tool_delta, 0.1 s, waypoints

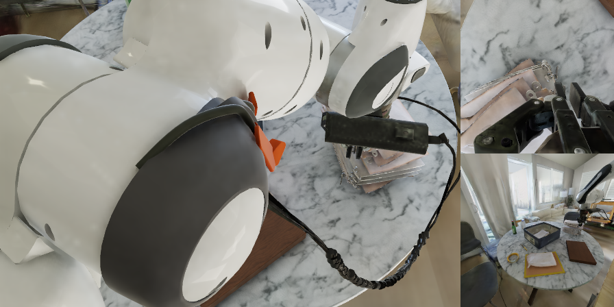R 160 723 473, -2 100 -2, -98 -2 21, 14. Camera 869, -7 83 55, 100 9 0

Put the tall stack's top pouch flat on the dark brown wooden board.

R500502504501497500501
